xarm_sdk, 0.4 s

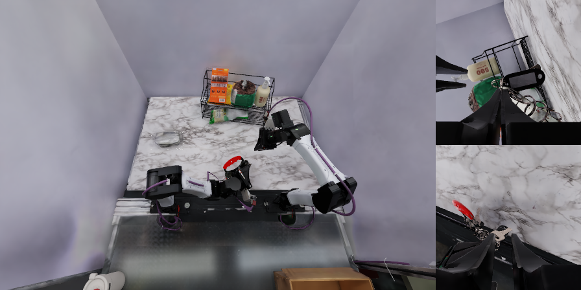R 241 -149 204, 32 45 -83, 16 -89 -42, 18. L 157 -101 144, 55 -79 -28, -1 33 -94, 1. Camera -162 59 956, 49 -1 -87, -1 -100 1
right.set_servo_cartesian([240.8, -149.3, 204.3, -153.2, -20.9, -0.3])
right.set_gripper_position(172)
left.set_servo_cartesian([156.9, -101.2, 144.0, -106.5, 10.2, -148.2])
left.set_gripper_position(13)

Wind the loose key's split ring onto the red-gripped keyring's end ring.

right.set_servo_cartesian([193.8, -133.9, 199.4, -161.9, -22.6, 7.0])
right.set_gripper_position(176)
left.set_servo_cartesian([158.1, -109.7, 171.4, -101.4, 7.9, -147.5])
left.set_gripper_position(0)
